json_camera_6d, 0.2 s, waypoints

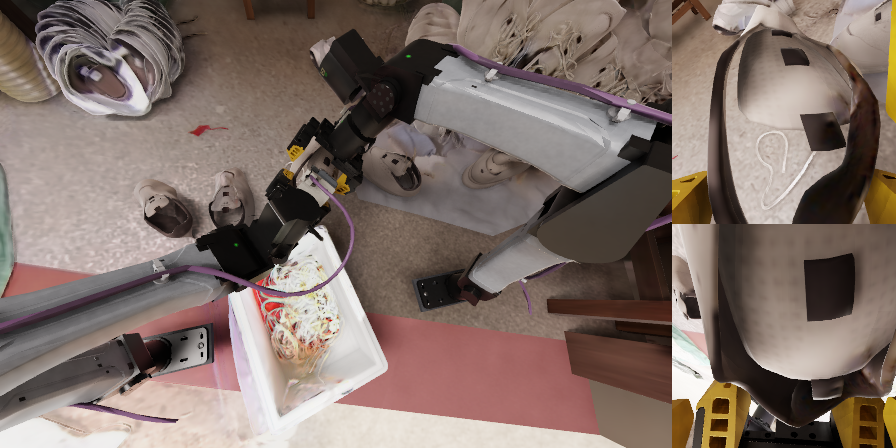R -41 -107 450, -61 39 69, 76 54 37, 92. L -67 -78 475, 18 -65 74, 76 57 32, 70. Camera 669, 10 -31 -95
{"right": {"position": [-0.041, -0.107, 0.450], "rotation": [0.221, -0.748, 0.626, 0.759, 0.535, 0.371], "gripper": 0.092}, "left": {"position": [-0.067, -0.078, 0.475], "rotation": [0.626, -0.501, -0.597, 0.758, 0.571, 0.315], "gripper": 0.070}}

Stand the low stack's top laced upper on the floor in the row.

{"right": {"position": [0.013, -0.128, 0.438], "rotation": [0.292, -0.756, 0.586, 0.762, 0.554, 0.334], "gripper": 0.093}, "left": {"position": [-0.085, -0.076, 0.474], "rotation": [0.600, -0.504, -0.621, 0.779, 0.546, 0.310], "gripper": 0.064}}
